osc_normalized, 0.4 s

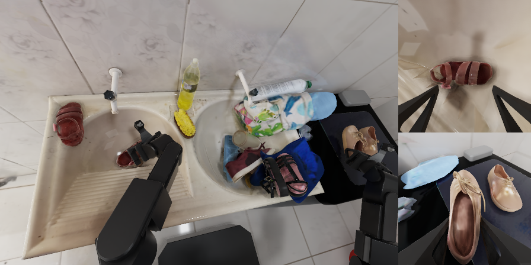R 416 -570 46, 71 -43 -56, -52 -86 0, 54. L 605 289 -66, 32 40 -86, 52 -83 -20, 99. Camera 337 240 638, 39 -25 -89, -21 -96 18

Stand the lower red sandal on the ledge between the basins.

[0.006, 0.005, -0.075, 0.000, 0.000, 0.000, 0.73, 0.012, 0.085, -0.160, 0.002, 0.013, -0.014, -1.00]
